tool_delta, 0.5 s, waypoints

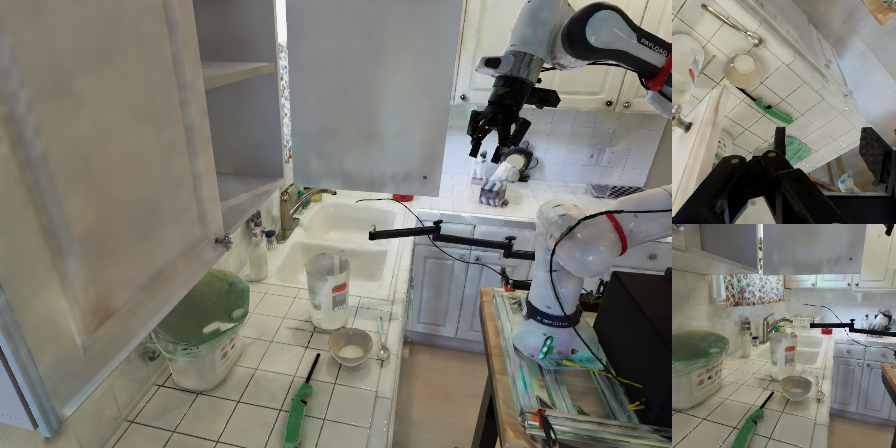R 335 264 884, -30 93 -22, 52 -3 -85, 58. Camera 856, 0 44 90, 100 0 0

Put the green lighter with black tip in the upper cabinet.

R399520649539515566499
